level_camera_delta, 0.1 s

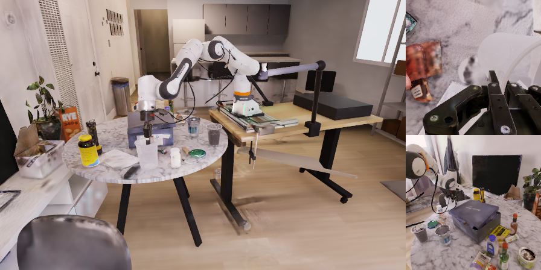R -284 517 1134, 2 95 -32, 5 -32 -95, 7. Camera 635, 0 39 92, 100 0 0

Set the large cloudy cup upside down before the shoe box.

R508494501497500500500
